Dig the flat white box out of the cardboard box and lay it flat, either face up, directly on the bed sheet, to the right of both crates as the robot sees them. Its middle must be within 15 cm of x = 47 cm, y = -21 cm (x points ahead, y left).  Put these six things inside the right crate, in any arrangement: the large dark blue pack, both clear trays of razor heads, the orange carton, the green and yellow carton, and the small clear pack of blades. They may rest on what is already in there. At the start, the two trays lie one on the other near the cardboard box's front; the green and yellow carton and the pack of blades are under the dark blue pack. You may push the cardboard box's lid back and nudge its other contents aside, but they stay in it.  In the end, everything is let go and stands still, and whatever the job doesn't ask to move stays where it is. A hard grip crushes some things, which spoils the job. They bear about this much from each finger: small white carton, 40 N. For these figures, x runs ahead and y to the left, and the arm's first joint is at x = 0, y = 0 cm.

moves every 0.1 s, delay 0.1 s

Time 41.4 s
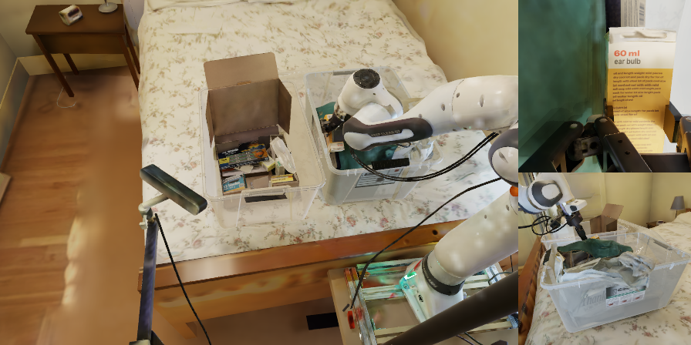C555 R566733457496596529401500488044e629617353

R499509511
R499506510
R499503510
R499501509500501500514
R499500509500501500512
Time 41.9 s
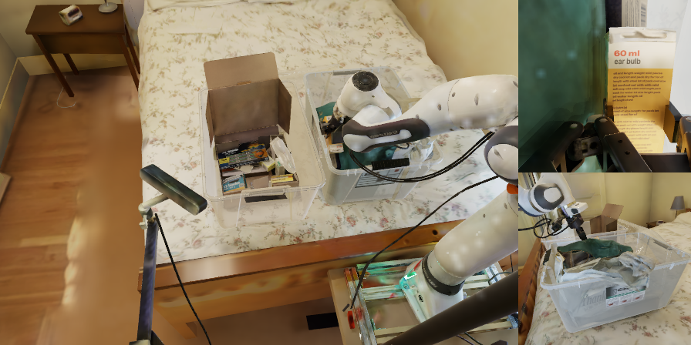C555 R566735457496596528401500488044e628617354

R499500509500501500512
R499501509500501500506
R500501508
R500502506
R500502504
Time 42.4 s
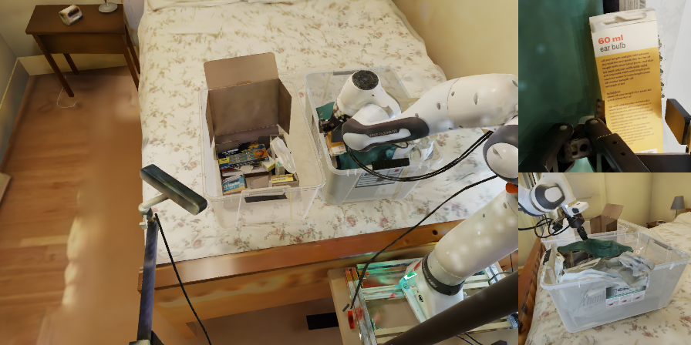C555 R566734459496596529401499489056e628617355

R501503502
R501502501
R501502500
R501502499
R501502498
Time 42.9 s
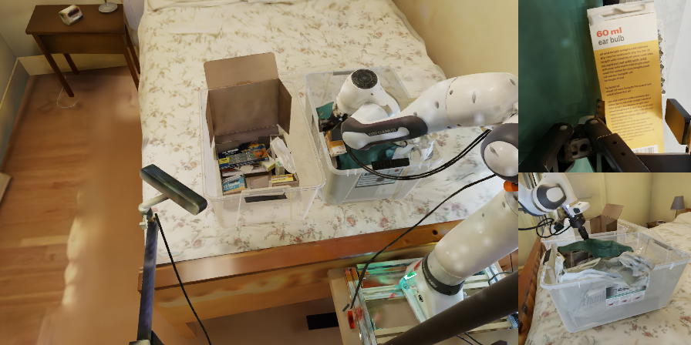C555 R566735460496596529401499490056e628617356

R501501498
R501501498
R501501498
R501501498
R501501498
R501501498
R501501498
R501501498
R501501498
R501501498
R501501498
R501501498
R501486494
R502471489
R501448483500499500500
R498428479501497500500
